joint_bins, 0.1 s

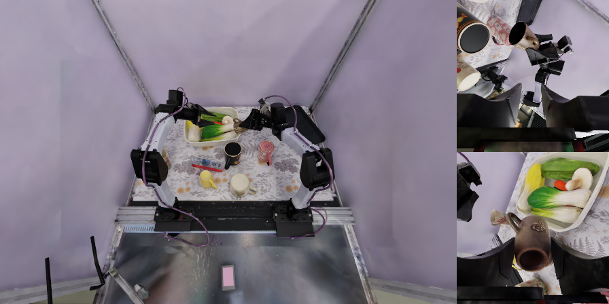R joints 15 100 74 -2 -40 30, 421 -63 229, 50 80 -34, 43 -57 -70, 62. L joints -7 104 101 -49 54 -72, 390 99 313, 26 -85 -46, 55 -26 79, 36. Camera -181 11 972, 51 1 -86, 1 -100 -1

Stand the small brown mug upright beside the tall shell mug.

130 127 118 154 131 146 59 128 128 128 128 128 128 107
